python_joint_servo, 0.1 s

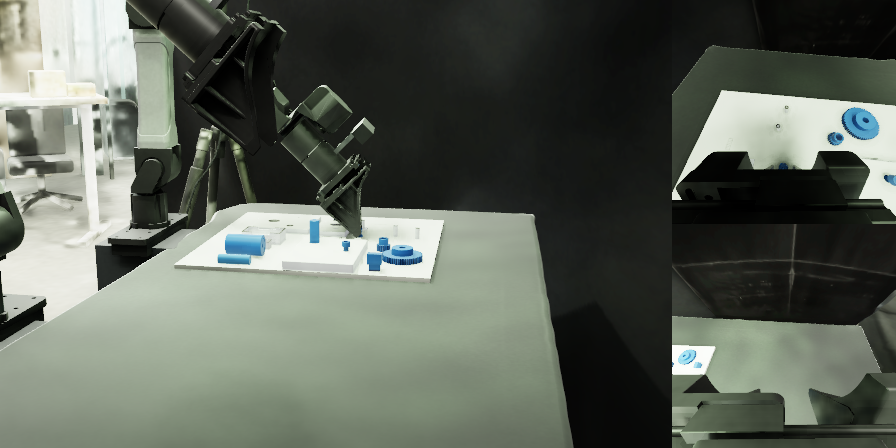R joints 1 71 70 -40 0 -1, 336 -243 236, 75 2 -66, 3 -100 1, 73. L joints 5 91 37 9 -1 0, 355 285 21, 70 8 -71, 10 -99 -1, 29. Camera 558 -1025 333, -17 96 -22, 98 18 0
right.servo_j([0.016, 1.246, 1.230, -0.702, -0.001, -0.016])
right.gripper.move(0.073)
left.servo_j([0.096, 1.584, 0.638, 0.162, -0.012, -0.001])
left.gripper.move(0.029)

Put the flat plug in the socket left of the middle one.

left.gripper.move(0.000)
